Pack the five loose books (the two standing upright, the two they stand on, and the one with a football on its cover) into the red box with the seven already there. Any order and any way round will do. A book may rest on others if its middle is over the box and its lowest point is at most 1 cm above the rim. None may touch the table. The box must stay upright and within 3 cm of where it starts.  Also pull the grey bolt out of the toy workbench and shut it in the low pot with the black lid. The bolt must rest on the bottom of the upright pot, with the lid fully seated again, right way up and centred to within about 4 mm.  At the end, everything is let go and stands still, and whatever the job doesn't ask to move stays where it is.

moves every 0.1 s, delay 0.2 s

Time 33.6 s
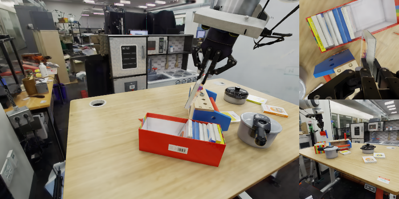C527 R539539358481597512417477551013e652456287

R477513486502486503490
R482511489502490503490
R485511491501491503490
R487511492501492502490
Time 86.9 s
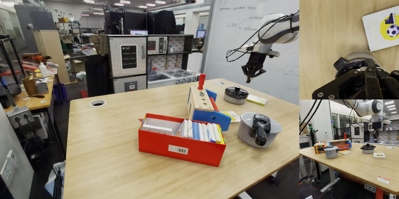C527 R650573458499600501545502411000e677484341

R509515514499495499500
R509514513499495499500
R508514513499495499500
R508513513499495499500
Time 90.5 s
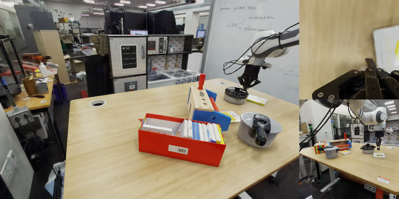C527 R653591462500600498552498415000e677497349

R497513509503502500500
R497512509503502501500
R497511509503503501500
R498511508503503501500
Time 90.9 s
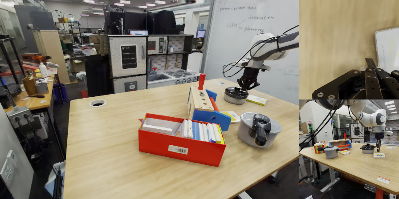C527 R653595462501600497553498415000e677498350

R498511507502503500500
R498509507502503500500
R497506507502503500500
R497504507503503500500
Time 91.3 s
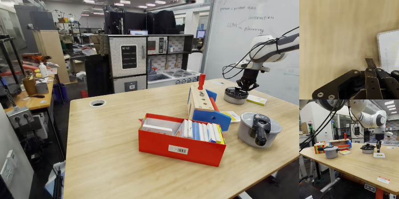C527 R653597463500600498553498415000e677499350

R497503508503503500500
R498503507503503500500
R498503507502503500500
R498503505
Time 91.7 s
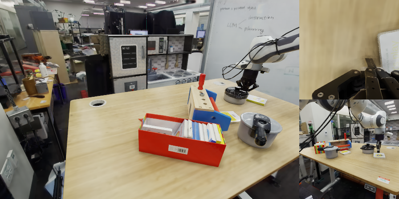C527 R653597463501600498552498415000e677499351

R498503504
R499502503
R500500502
R500499502
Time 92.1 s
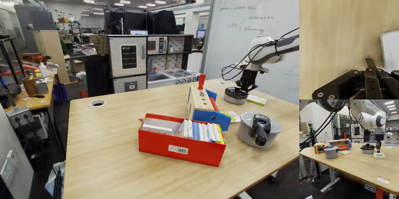C527 R652598464501600499551499414000e677500351

R501499502
hold
hold
hold
hold
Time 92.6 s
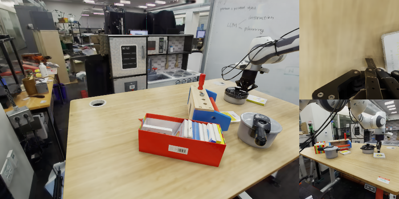C527 R652598464501600500550500413000e677500351

hold
R504499494
R508499490
R510499488
R510499487
R510498485
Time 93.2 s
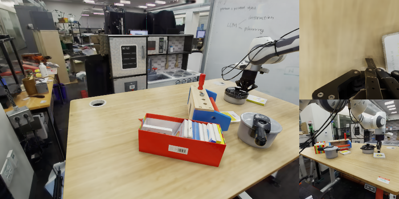C527 R653599465500600500550500413000e677500351

R510498484
R512498480
R514498477
R516498474
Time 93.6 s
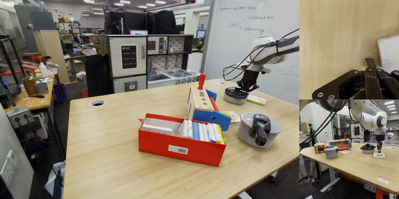C527 R655599464501600500549499413000e678500350

R516498472
R516498471
R515498470
R516498474500497501500
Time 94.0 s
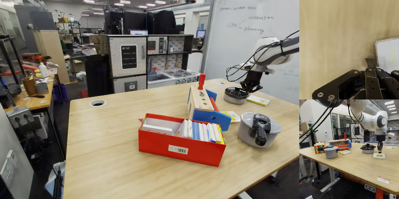C527 R659599461501600500549500413000e681496348

R517498478500497501500
R513498481499497501500
R512498484499497501500
R509498485499497502500
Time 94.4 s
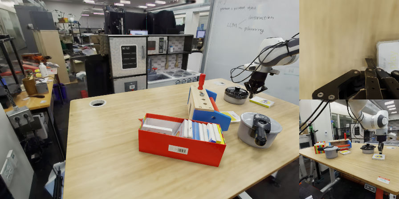C527 R664599458501600500548500412000e683493346

R509498486500497502500
R509498486500497502500
R509498486500497501500
R509498486499497501500
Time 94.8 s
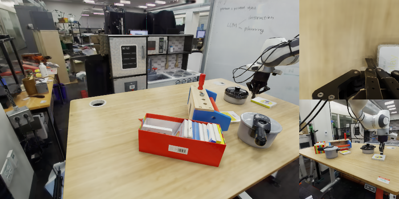C527 R667599458501600500549500413000e685493346

R506498487
R504498487
R503498487
R502498487
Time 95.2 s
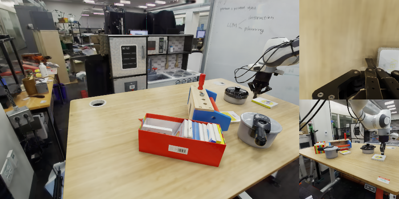C527 R669599457501600500549500413000e686492345

R502498487
R502498487
R501498488
R499498490
R496498494
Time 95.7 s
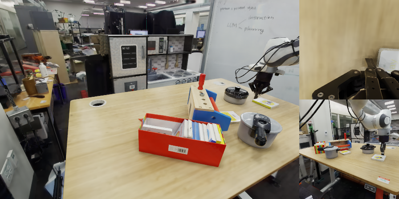C527 R670599456501600500550499413000e686492344

R495498497
R496499500
R498500501
R499500502
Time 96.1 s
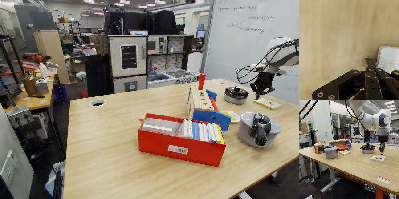C527 R670598454501600499551499414000e687490343

R500500503
R500500502
R501500502
R501501502
R501501502
R500501502
R500501502
R500501502
R495500499
R490500496
R491500494
R494501492
R496501490
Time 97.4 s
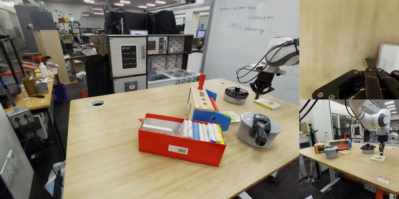C527 R669598454500600500551500414000e687489343

R497500488
R496498484
R496498482
R496498482
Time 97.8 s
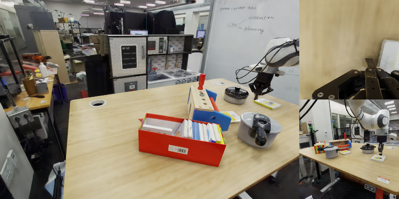C527 R667599453500600500552500415000e686489343

R497498482
R497498483
R497497482
R497497484
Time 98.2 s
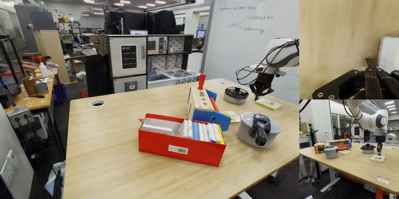C527 R666599450500600500553500415000e686487341

R497497484500503499500
R497498485500503499500
R498498487500503499500
R499498489500503499500
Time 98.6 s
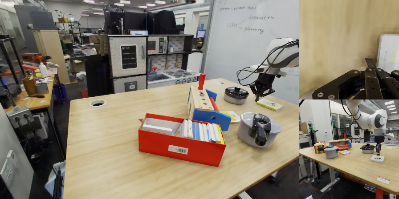C527 R666599448499600500553500415000e686485340

R499497491500503499500
R499497492500503500500
R499497492500503500500
R499497493500503499500
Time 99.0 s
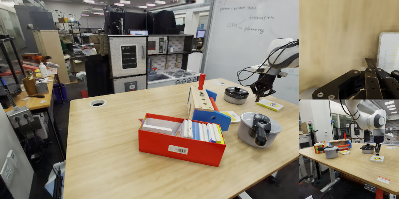C527 R665599446500600500553500415000e686484339

R500498494
R500498496
R500499498
hold
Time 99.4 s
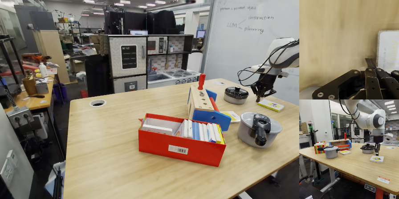C527 R665598445500600500551500414000e686483338

hold
R501501502
R501501502
R501501502
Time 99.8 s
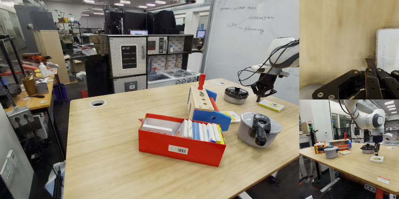C527 R665598444500600500550500414000e686482337

R501501502
R501501502
R501501502
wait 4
R499500503
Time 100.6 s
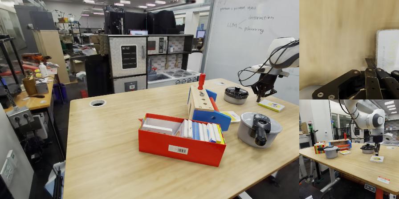C527 R665598444501600500551500414000e686482337

R498498505
R497490505
R497482505
R498479504499508500500
R500478500497516500500
R502479496496522500500
R501480494495525500500
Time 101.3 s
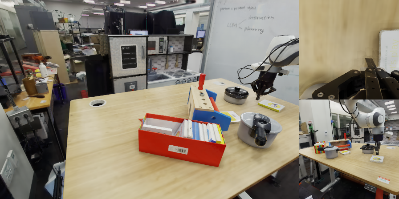C527 R665595446501600501548501412000e686482337

R501481492495526500540
R502481491495527500540
R504482490495527500540
R506483489495527500540
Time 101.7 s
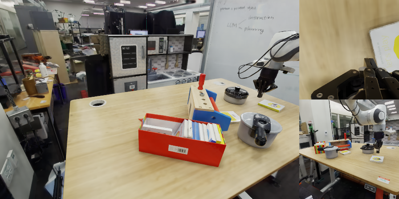C527 R666590446500600499525499403007e685481336

R507484488495527500540
R507485488495527500540
R507486487495527500540
R506486487495527500540
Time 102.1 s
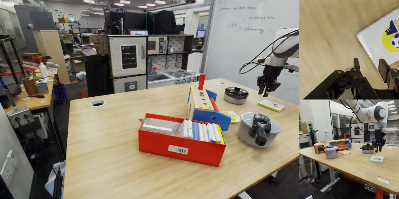C527 R669587444499600496498496400042e685479335

R506487487495527501534
R506488486495527501525
R507488485495527501517
R507489484495526501508
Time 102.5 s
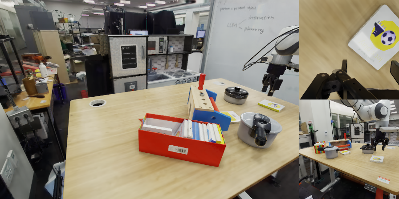C527 R672585442498600494471493405076e684478334

R507490483495526502500
R507490482496526502500
R504492484496519502500
R504492484497518502500
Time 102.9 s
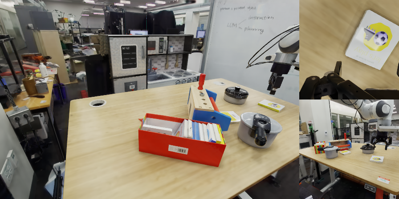C527 R675584440494599492447490416089e684477332

R503493484497517502500
R503493484497517502500
R504494484497517502500
R505494485498518502500
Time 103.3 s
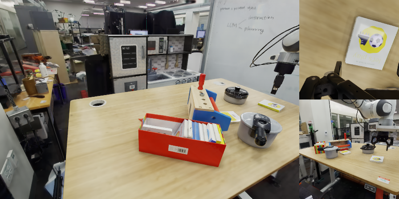C527 R677583438491599491432488427089e685476331

R505494486498518502500
R502494488499513502500
R500494491499508501500
R497495492500504501500
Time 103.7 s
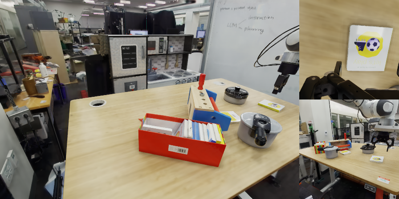C527 R679583436489599491421485440089e685474329

R496495494
R496496494
R496495494
R498496495
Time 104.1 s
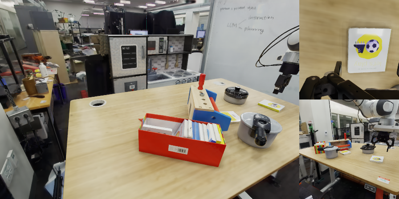C527 R679582435488599491419485444089e685474329

R499497497
R499498498
hold
hold
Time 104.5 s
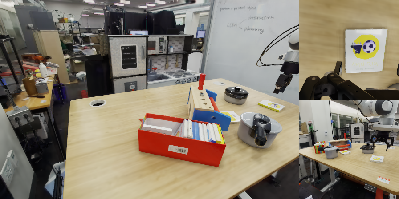C527 R679581434487599491418484445089e684472327

R499501501
R500501502
R500501502
R501501502
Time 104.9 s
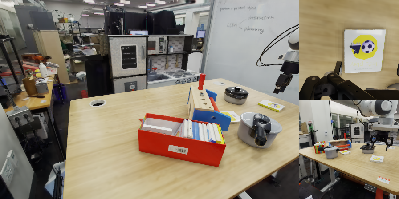C527 R679581433487599491418485445089e684472327

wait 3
R500501502
hold
R499511502
R499521502
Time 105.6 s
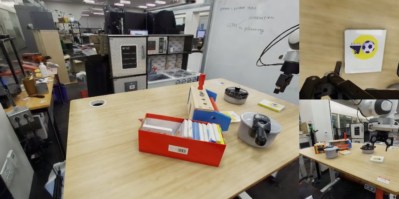C527 R679581433487599491418485444089e684472327

R499530501
R500536500
R501536500
R501532500
R502526500
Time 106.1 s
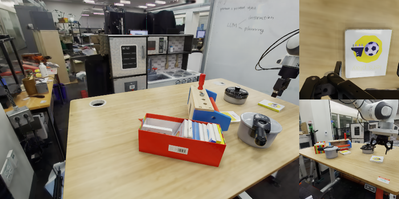C527 R678588434486599491418483445089e685474329

R502521500
R502515499
R502511499
R501508498
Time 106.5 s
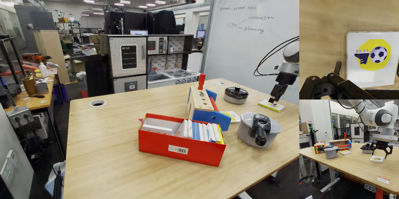C527 R678596434485598491418483445089e686477332

R500506497
R497504495
R495503494
R494503492500499496500
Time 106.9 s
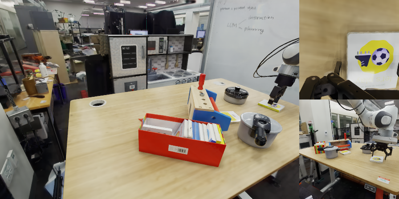C527 R677598434485598491419483445089e686478333

R494502491501500495500
R495502491502500494500
R496501490503501492500
R497501489502502493500
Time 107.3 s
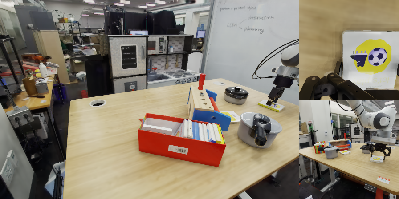C527 R675600433486599492419483443089e686478333

R497501488501502494500
R497503488500502495500
R497505488500502496500
R496506487499502496500
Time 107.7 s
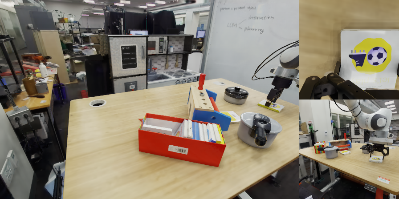C527 R674600433489599495419488442089e684477332

R495506486499502497500
R494506486498502497500
R494506486498502497500
R494506486498502497500
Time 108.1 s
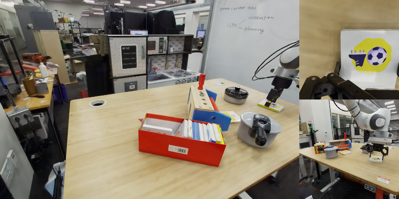C527 R673600432489599496419489442089e684476331

R495506487498502497500
R496506488498501497500
R497506488498501497500
R497506489498502497500
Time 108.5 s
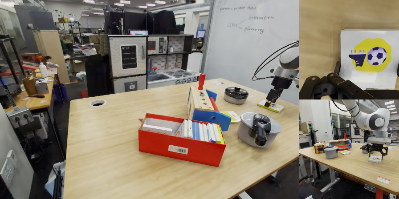C527 R672600432489599495419489442089e683475331

R497506489498502497500
R497506489
R498506490
R499506492
